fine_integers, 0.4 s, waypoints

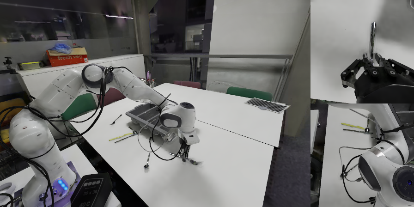R 552 -382 20, -2 -2 -100, 97 22 -2, 34. Camera 51 -684 650, 63 65 -42, 69 -72 -7
55229,-38239,2044,-19544,-24569,346,3417

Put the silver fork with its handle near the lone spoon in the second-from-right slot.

55354,-38735,1528,-19430,-24735,320,3477
